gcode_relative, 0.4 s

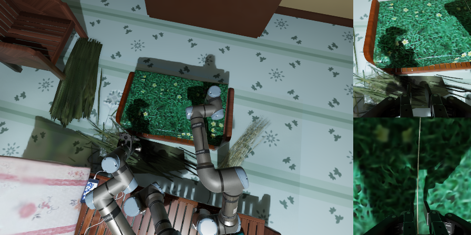R 760 -88 412, 0 -1 -100, 19 -98 1, 21. L 370 301 625, 48 1 -88, 0 -100 -1, 28. Camera 238 12 1696, 30 8 -95, 24 -97 0

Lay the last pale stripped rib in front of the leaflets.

T1 G91 G1 X0.5 Y0.8 Z-4.7 A0.0 B0.0 C0.0 S20.7
T2 G91 G1 X0.0 Y0.0 Z0.0 A0.0 B0.0 C0.0 S28.8
